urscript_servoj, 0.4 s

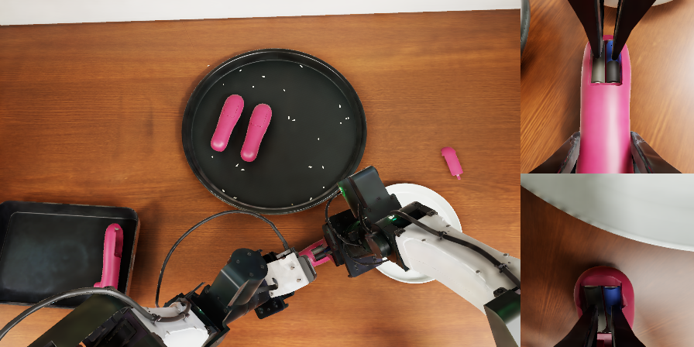R joints 28 94 43 -24 -17 97, 243 -58 33, 9 39 -92, -90 -36 -24, 10. L joints -44 90 12 38 6 21, 208 13 31, 45 -62 -64, -87 -45 -19, 30. Camera 29 37 925, 37 3 -93, 0 -100 -3
servoj([0.4972, 1.6382, 0.7529, -0.4194, -0.2979, 1.6981]) # right
rq_move(229) # right
servoj([-0.7651, 1.5752, 0.2136, 0.6603, 0.1033, 0.3708]) # left
rq_move(173) # left

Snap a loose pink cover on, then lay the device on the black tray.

servoj([0.4834, 1.5559, 0.7862, -0.5602, -0.2946, 1.6792]) # right
rq_move(227) # right
servoj([-0.7573, 1.5770, 0.2024, 0.6731, 0.0690, 0.3768]) # left
rq_move(206) # left
